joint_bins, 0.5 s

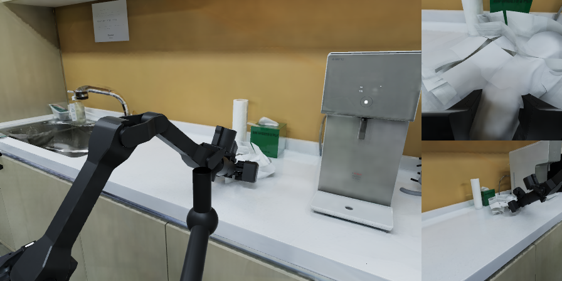R joints -8 129 88 13 -15 -8, 616 -41 20, 88 14 -46, 16 -99 0, 35. Camera -128 -426 381, 81 51 -29, 54 -84 0

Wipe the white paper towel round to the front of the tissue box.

128 135 139 124 128 128 108
